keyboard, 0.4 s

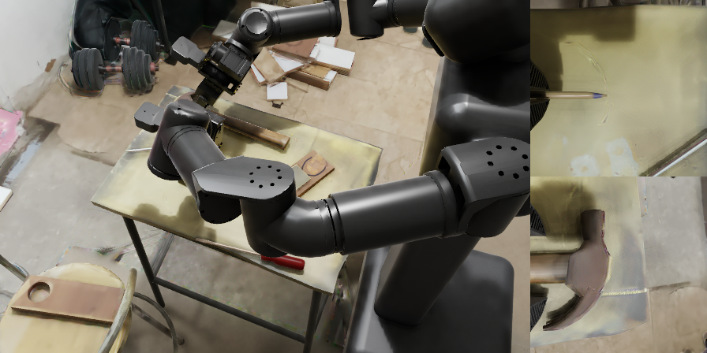R -171 1000 908, -39 90 19, 44 0 90, 52. L -171 959 656, -18 98 9, 43 0 91, 7. Camera 1023, 0 82 57, 100 0 0

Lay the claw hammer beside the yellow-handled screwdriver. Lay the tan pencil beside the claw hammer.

L> a8 f22 s1 q2 x7
